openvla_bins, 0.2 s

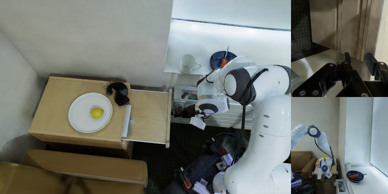R 182 112 1259, -73 23 64, -67 -40 -63, 30. Camera 1321, -1 -45 -89

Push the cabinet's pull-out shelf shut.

110 126 129 129 123 131 91
